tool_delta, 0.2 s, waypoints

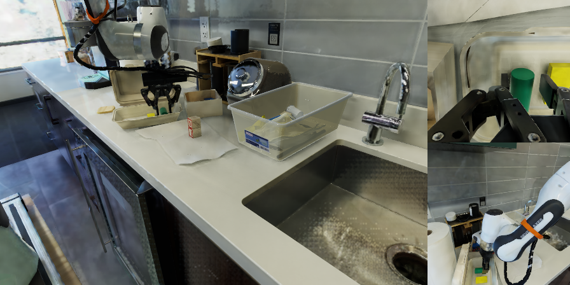R -198 336 916, -4 99 15, -96 0 -27, 41. Camera 370, -2 46 89, 100 5 0

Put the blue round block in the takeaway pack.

R501500460500500500499
